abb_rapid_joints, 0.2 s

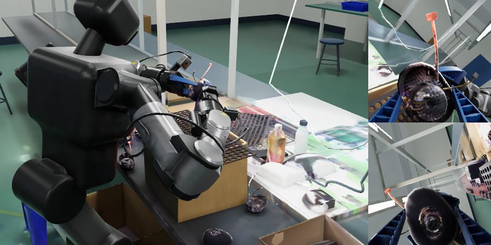R joints 14 -64 0 -136 12 -12 86, 372 -130 383, 68 72 10, -15 28 -95, 70. L joints -44 38 -32 -108 -67 -34 -81, 373 -117 389, 14 -99 1, -71 -9 70, 68. Camera -689 -1035 844, 68 63 -38, 68 -73 0
T_ROB_R: MoveAbsJ [14.0,-64.3,0.0,-135.6,11.8,-11.7,86.1], vmax, fine, tool0;
T_ROB_R: g_MoveTo 69.9;
T_ROB_L: MoveAbsJ [-44.3,37.6,-32.2,-108.3,-67.3,-33.8,-80.6], vmax, fine, tool0;
T_ROB_L: g_MoveTo 67.6;

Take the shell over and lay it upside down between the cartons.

T_ROB_R: g_MoveTo 29.1;
T_ROB_L: g_MoveTo 91.3;
